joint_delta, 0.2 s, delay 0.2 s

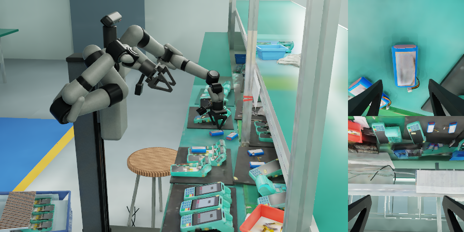R joints 51 70 127 -142 5 -67 -68, 280 -261 400, 80 -3 -60, 3 100 -1, 89. L joints -43 47 -50 -81 -46 -42 -64, 461 241 54, 1 2 -100, -42 91 1, 56. Camera 448 -1751 828, -10 93 -34, 99 10 0

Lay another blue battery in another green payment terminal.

R501505504502507504493500 L534459515551441490534501
